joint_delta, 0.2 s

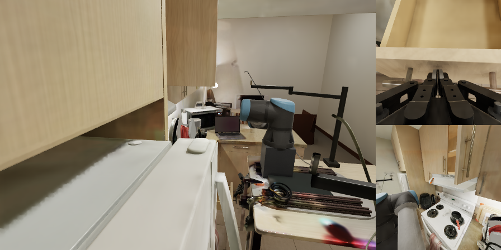R joints -283 20 75 -164 -57 -113, 175 -436 -105, 60 18 -78, 11 -98 -14, 1. Camera 254 1135 883, 19 -95 -26, -98 -19 0

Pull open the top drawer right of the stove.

R483494505509492483499
